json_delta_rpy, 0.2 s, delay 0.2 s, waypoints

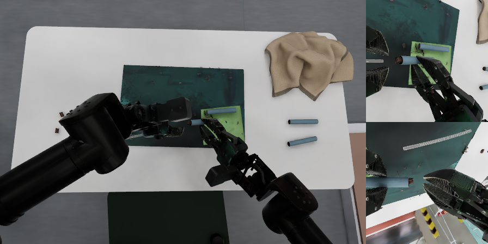R 429 -154 84, 76 45 -48, 63 -29 72, 17. L 428 -76 117, 4 -52 -85, -100 -5 -1, 21. Camera 308 -34 850, 17 -7 -98, -10 -99 5

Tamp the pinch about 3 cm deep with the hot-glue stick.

{"right": {"position": {"x": -0.4, "y": -1.1, "z": 0.7}, "rotation": {"roll": -0.1, "pitch": -0.2, "yaw": -0.1}, "grip": 0.11}, "left": {"position": {"x": -4.9, "y": 50.8, "z": -50.0}, "rotation": {"roll": -8.5, "pitch": 0.4, "yaw": 0.2}, "grip": 0.23}}
